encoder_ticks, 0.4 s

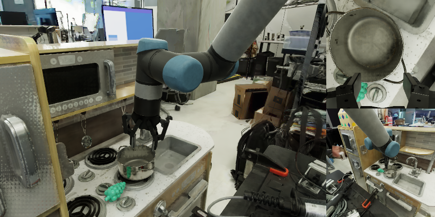R joints -194 -52 106 -147 -86 45, 627 3 147, 8 5 -100, -85 -53 -9, 53. Camera 213 393 478, 61 -70 -36, -75 -66 2
-155,1453,3253,370,1069,2555,53

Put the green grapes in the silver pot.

-77,1527,3192,382,1043,2744,53
